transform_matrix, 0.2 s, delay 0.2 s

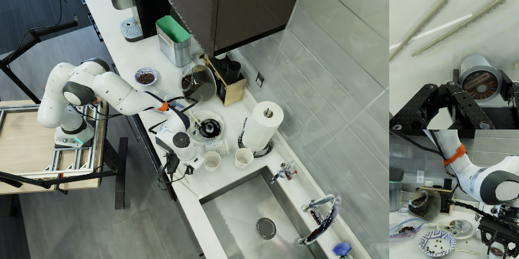R 631 -268 32, 11 1 -99, -1 100 1, 50. Camera 625 -707 1307, 2 46 -89, 100 -6 0
matrix: -0.994 -0.010 0.107 0.631 -0.009 1.000 0.006 -0.268 -0.107 0.005 -0.994 0.032; gripper: 0.050

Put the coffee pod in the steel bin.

matrix: -0.994 -0.010 0.107 0.630 -0.009 1.000 0.007 -0.263 -0.107 0.006 -0.994 0.058; gripper: 0.009
